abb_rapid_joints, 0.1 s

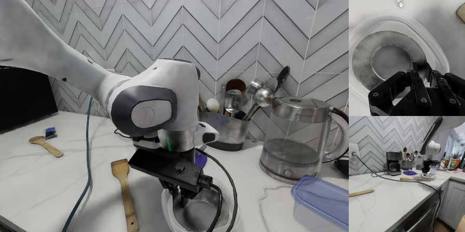R joints -10 13 -16 -117 5 129 -32, 532 -250 22, -1 0 -100, -6 100 0, 19. Camera 247 -427 382, 78 51 -36, 53 -84 -3
MoveAbsJ [-9.9,12.7,-15.9,-116.5,5.0,129.3,-32.3], vmax, fine, tool0;
g_MoveTo 19.4;

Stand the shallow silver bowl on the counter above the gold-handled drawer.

MoveAbsJ [-9.9,12.2,-15.9,-117.2,4.9,129.5,-32.2], vmax, fine, tool0;
g_MoveTo 0.1;
